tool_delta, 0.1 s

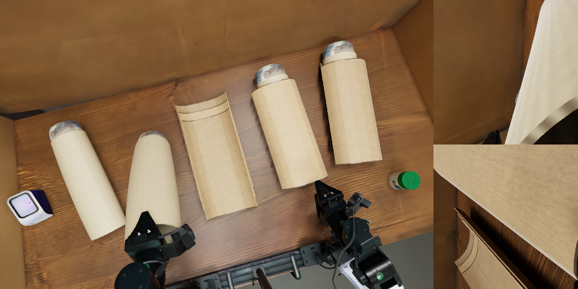R 310 841 -9, -29 56 78, 25 83 -51, 71. L -161 632 -69, -24 58 78, 16 81 -56, 8. Camera 1034, 0 99 16, 100 0 0

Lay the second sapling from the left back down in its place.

R481498504494489483496 L503492531505503502492
